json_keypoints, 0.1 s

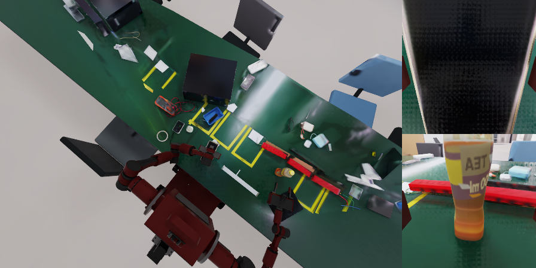R 556 -440 133, 93 34 -13, 34 -94 -1, 92. L 427 121 49, 4 2 -100, 25 -97 -1, 92. Camera 288 94 1472, 15 12 -98, 62 -79 0
{"right": {"points": [444.3, -480.8, 149.4, 536.8, -387.3, 133.7, 575.2, -492.5, 132.8]}, "left": {"points": [421.6, 119.5, 169.1, 440.7, 67.2, 49.0, 413.2, 175.8, 49.6]}}

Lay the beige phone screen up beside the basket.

{"right": {"points": [444.4, -480.8, 149.6, 536.9, -387.5, 133.8, 575.1, -492.3, 132.8]}, "left": {"points": [421.7, 118.9, 165.9, 440.7, 66.6, 45.8, 413.6, 175.1, 46.3]}}
